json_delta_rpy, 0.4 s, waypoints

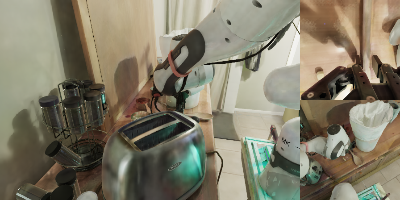R 369 -182 20, 3 -28 -96, 8 -96 28, 25. Camera 272 532 426, 28 -86 -43, -95 -30 -2

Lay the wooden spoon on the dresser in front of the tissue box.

{"arm": {"position": {"x": -1.8, "y": -4.3, "z": -2.9}, "rotation": {"roll": 0.1, "pitch": -0.3, "yaw": 1.9}, "grip": 0.00}}
